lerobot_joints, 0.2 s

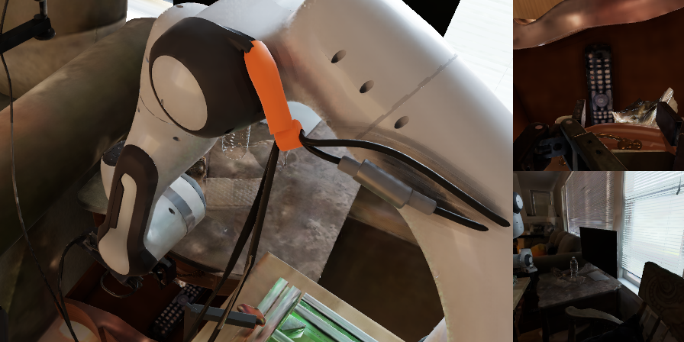R joints 83 67 -1 -105 -6 166 95, 521 -63 -37, -9 -1 -100, 99 -8 -9, 65. Camera 118 309 875, 32 -60 -73, -82 -56 10
{"j1.pos": 83.4, "j2.pos": 67.3, "j3.pos": -1.2, "j4.pos": -104.9, "j5.pos": -6.3, "j6.pos": 165.9, "j7.pos": 94.6, "grip.pos": 77}

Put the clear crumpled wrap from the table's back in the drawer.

{"j1.pos": 80.6, "j2.pos": 54.8, "j3.pos": -0.4, "j4.pos": -116.6, "j5.pos": -1.4, "j6.pos": 167.8, "j7.pos": 99.6, "grip.pos": 81}
